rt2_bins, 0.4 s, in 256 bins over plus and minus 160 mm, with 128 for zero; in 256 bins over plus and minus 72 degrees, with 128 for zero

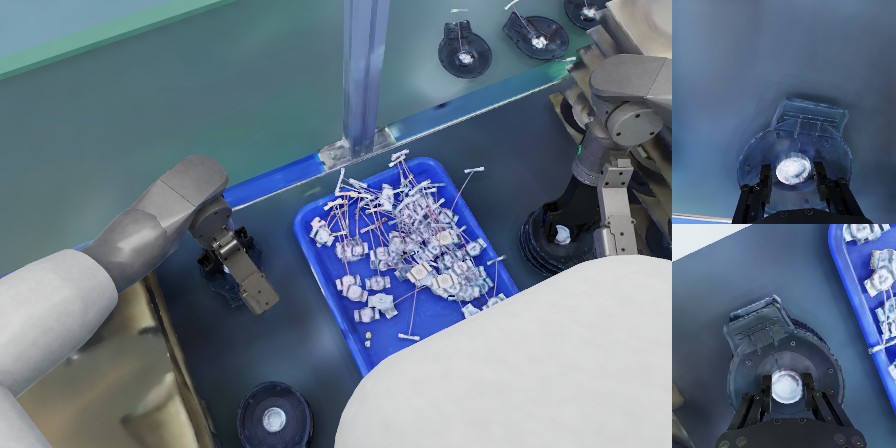R 245 -368 69, -28 12 -95, 36 93 1, 29. L 431 129 21, 0 0 -100, -26 97 0, 40. Camera 113 81 895, 33 -14 -93, -40 -92 0

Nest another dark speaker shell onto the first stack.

0 129 128 126 128 128 127 113 129 127 127 127 127 128 204
